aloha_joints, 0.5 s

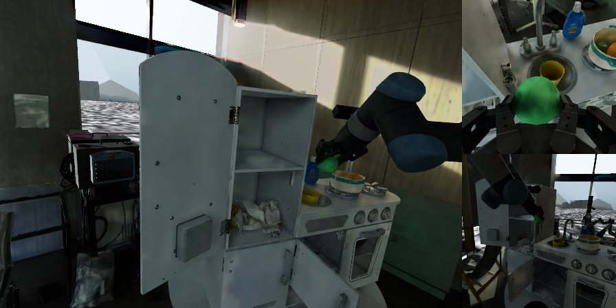R joints -212 -90 141 -185 -87 1, 493 -135 635, 62 -33 -72, -51 -86 -5, 49. Camera 143 510 780, 78 -59 -21, -59 -80 8
[-3.697, -1.578, 2.459, -3.223, -1.525, 0.018, 0.58]

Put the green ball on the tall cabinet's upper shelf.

[-3.503, -1.762, 2.685, -3.406, -1.752, 0.179, 0.35]
